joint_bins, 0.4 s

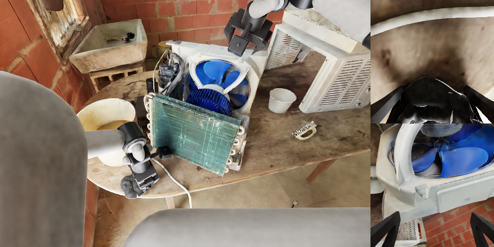R joints -61 34 -34 -87 -42 -28 -79, 655 -117 367, 48 3 -88, 43 86 26, 80. L joints -40 54 -70 -107 35 62 -12, 381 214 12, 1 -1 -100, -83 -56 -1, 69. Torso joints 665. Base. Camera 60 59 612, 70 2 -71, 0 -100 -2

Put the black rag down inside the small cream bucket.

128 128 128 128 128 128 128 230 127 129 127 126 128 127 127 0 128 128 128 128
